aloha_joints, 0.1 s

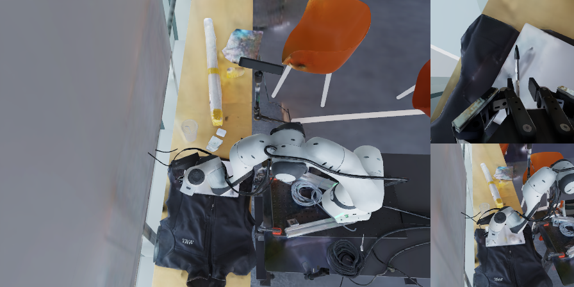R joints -6 58 0 -89 -46 153 -83, 708 -113 58, 18 -36 -91, -89 -46 0, 30. Camera 528 464 1590, 4 -45 -89, -100 -9 0
[-0.113, 1.008, 0.003, -1.549, -0.808, 2.671, -1.454, 0.34]

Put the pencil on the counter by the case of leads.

[-0.125, 1.045, 0.007, -1.507, -0.801, 2.669, -1.470, 0.34]
